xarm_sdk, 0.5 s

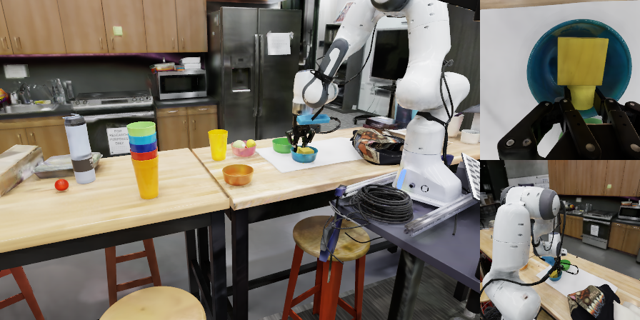R 466 106 47, 1 1 -100, 27 96 1, 34. Camera -532 1053 510, 79 -50 -35, -54 -84 -1
arm.set_servo_cartesian([466.5, 106.2, 47.2, 179.5, 0.3, 164.4])
arm.set_gripper_position(330)

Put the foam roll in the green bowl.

arm.set_servo_cartesian([547.9, 100.5, 105.0, 180.0, -0.4, 182.9])
arm.set_gripper_position(0)
